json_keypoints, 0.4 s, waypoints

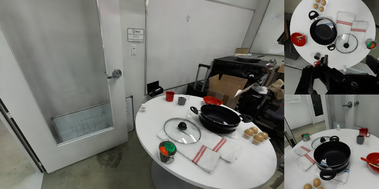R 409 3 564, 20 -4 -98, -18 98 -8, 84. Camera 334 707 582, 72 -53 -45, -59 -81 1
{"arm": {"points": [385.1, 7.6, 681.2, 418.9, -47.9, 567.8, 400.1, 53.9, 559.9]}}

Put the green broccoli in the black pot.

{"arm": {"points": [521.6, 97.6, 602.3, 567.5, 33.4, 498.0, 506.7, 113.9, 473.4]}}
